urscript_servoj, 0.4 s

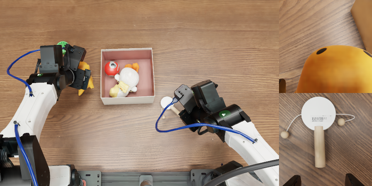R joints 24 66 38 -41 -5 -19, 224 -138 91, 29 22 -93, 68 -73 4, 39. L joints 3 88 52 -25 10 19, 366 235 97, 49 -17 -86, -32 -95 1, 75. Camera 29 33 895, 31 -1 -95, -1 -100 1
servoj([0.4143, 1.1581, 0.6617, -0.7166, -0.0842, -0.3332]) # right
rq_move(149) # right
servoj([0.0497, 1.5394, 0.9141, -0.4313, 0.1824, 0.3259]) # left
rq_move(51) # left

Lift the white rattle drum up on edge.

servoj([0.4173, 1.3161, 0.5202, -0.4561, -0.1013, -0.3533]) # right
servoj([0.0540, 1.5406, 0.9266, -0.4371, 0.2068, 0.3178]) # left
rq_move(48) # left
